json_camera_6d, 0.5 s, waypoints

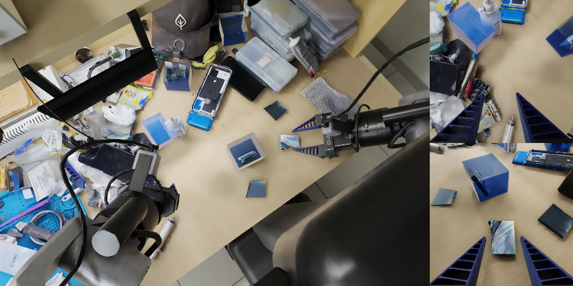R 235 -8 734, -82 15 55, 1 -96 27, 56. L -127 98 607, 10 -24 97, 98 20 -6, 51. Camera 732, 0 -27 -96
{"right": {"position": [0.235, -0.008, 0.734], "rotation": [-0.574, -0.225, -0.787, 0.008, -0.963, 0.270], "gripper": 0.056}, "left": {"position": [-0.127, 0.098, 0.607], "rotation": [0.175, -0.952, -0.253, 0.979, 0.196, -0.058], "gripper": 0.051}}

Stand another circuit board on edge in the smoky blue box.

{"right": {"position": [0.234, -0.006, 0.745], "rotation": [-0.574, -0.225, -0.787, 0.009, -0.963, 0.269], "gripper": 0.055}, "left": {"position": [-0.127, 0.098, 0.607], "rotation": [0.175, -0.951, -0.254, 0.979, 0.196, -0.058], "gripper": 0.051}}
